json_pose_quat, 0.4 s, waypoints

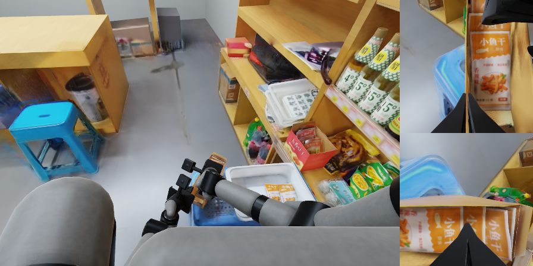R 523 23 106, 67 0 -74, 68 -39 62, 0. L 459 98 72, 76 -47 -45, -53 -85 -1, 2. Base. Camera 61 59 805, 70 1 -72, 0 -100 0
{"right": {"position": [0.523, 0.023, 0.106], "rotation": [0.200, 0.778, 0.516, 0.299], "gripper": 0.000}, "left": {"position": [0.459, 0.098, 0.072], "rotation": [0.141, 0.818, -0.235, 0.506], "gripper": 0.002}, "base": [0.000, 0.000, 0.000]}

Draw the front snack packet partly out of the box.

{"right": {"position": [0.530, 0.020, 0.101], "rotation": [0.213, 0.773, 0.513, 0.306]}, "left": {"gripper": 0.000}}
